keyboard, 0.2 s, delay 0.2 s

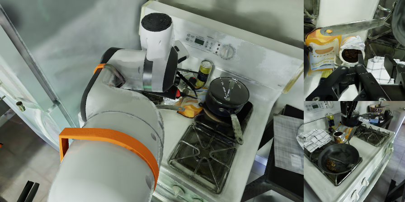R 40 583 489, 9 96 25, -95 0 32, 40. Camera 797, 0 81 59, 100 -1 0

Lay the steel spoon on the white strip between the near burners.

> a46 f24 s1 i1 x6
